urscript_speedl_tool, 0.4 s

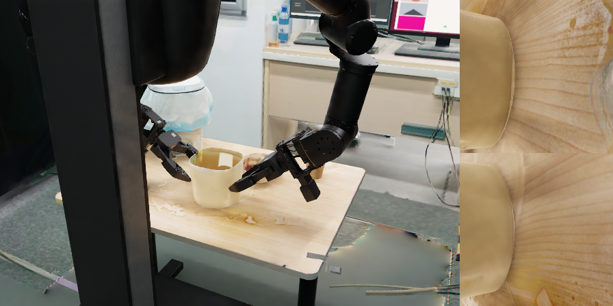R 18 620 1139, -73 59 34, -44 -3 -90, 82. L -91 623 1192, 72 58 -38, 44 4 90, 84. Camera 680, 0 42 91, 100 0 0

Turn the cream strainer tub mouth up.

speedl(in_tool([0.015, 0.001, -0.026, -0.01, 0.00, 0.01]), a=5) # right
rq_move(0) # right
speedl(in_tool([0.014, -0.002, -0.026, -0.01, -0.01, 0.01]), a=5) # left
rq_move(0) # left
